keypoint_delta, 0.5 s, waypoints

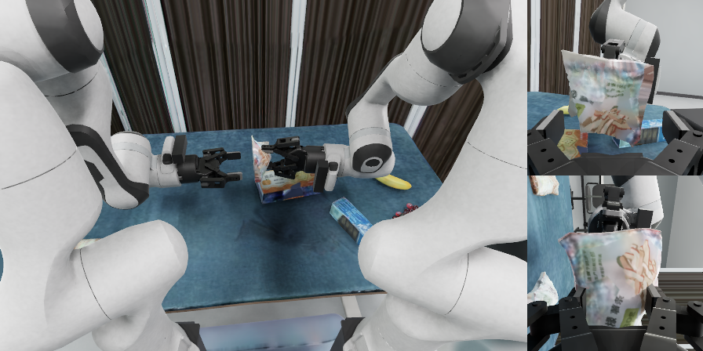R 3 543 620, -100 -2 5, 2 -100 0, 46. L -66 550 597, 99 -1 10, 10 -10 -99, 85. Camera 749, 0 70 71, 100 0 0

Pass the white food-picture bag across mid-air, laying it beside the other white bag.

R500499499501506501500497502 L536500505500500493500500503
